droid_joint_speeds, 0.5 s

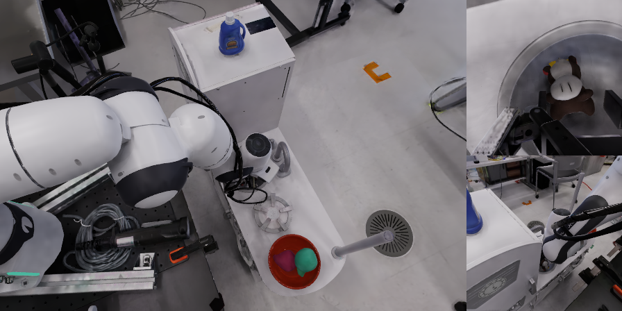R joints 3 94 8 -73 0 167 12, 563 127 -8, -1 14 -99, 16 98 14, 62. Camera 379 -239 1046, 14 39 -91, 94 -34 0

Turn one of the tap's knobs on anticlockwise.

[-0.34, -0.27, 0.31, -0.37, 0.21, 0.09, 0.07, 0.27]
